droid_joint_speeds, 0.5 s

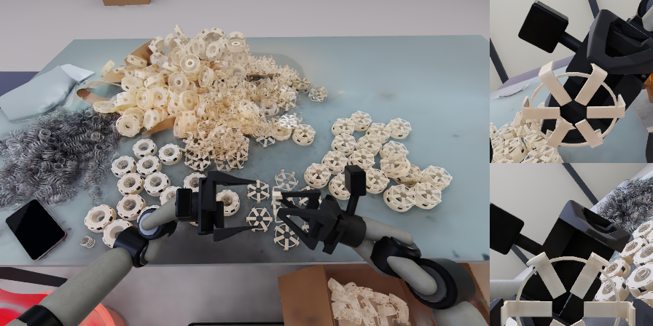R joints 25 33 6 -124 50 32 -61, 390 -72 166, 33 93 15, 76 -17 -63, 62. L joints -11 30 -38 -76 34 -53 -68, 396 -13 161, -5 -98 20, -94 -2 -34, 77. Camera 228 0 538, 57 -1 -82, -2 -100 0

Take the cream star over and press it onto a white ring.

[0.01, 0.00, 0.00, 0.00, 0.00, 0.00, 0.00, 0.37, 0.00, -0.04, -0.04, -0.04, -0.09, 0.06, 0.12, 0.15]
